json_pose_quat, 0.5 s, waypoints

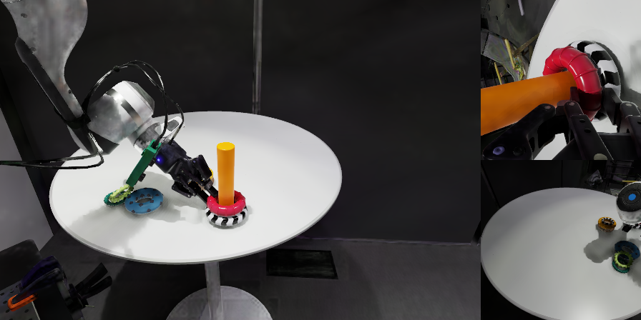R 548 6 46, 28 -74 -61, -23 57 -79, 32. Camera 186 -479 482, 61 63 -49, 72 -70 -1
{"arm": {"position": [0.548, 0.006, 0.046], "rotation": [0.076, -0.166, 0.882, -0.434], "gripper": 0.032}}

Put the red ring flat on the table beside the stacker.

{"arm": {"position": [0.550, 0.006, 0.046], "rotation": [0.079, -0.168, 0.883, -0.430], "gripper": 0.033}}
